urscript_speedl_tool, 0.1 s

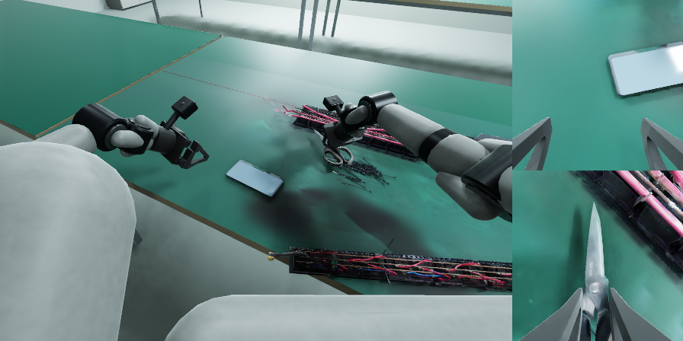R 220 496 617, -19 82 54, 94 -1 34, 22. L -159 423 496, 50 71 50, 70 0 -71, 75. Base. Camera 535, -1 71 70, 100 1 0

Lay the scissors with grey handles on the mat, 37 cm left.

speedl(in_tool([0.077, -0.086, 0.064, -0.05, 0.01, 0.12]), a=5) # right
rq_move(255) # right
speedl(in_tool([0.000, 0.000, 0.000, 0.00, 0.00, 0.00]), a=5) # left
rq_move(39) # left
set_base([0.000, 0.000, 0.00])
